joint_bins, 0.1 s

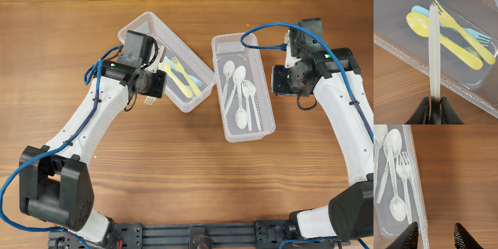R joints 7 92 82 -62 4 9, 353 -223 182, 30 -4 -95, -6 -100 2, 30. L joints -19 99 76 -41 4 -2, 392 109 129, 38 -20 -90, -29 -95 9, 10. Camera 21 29 903, 31 0 -95, -2 -100 0

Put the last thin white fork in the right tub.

124 120 118 134 128 127 84 119 131 132 127 121 117 0
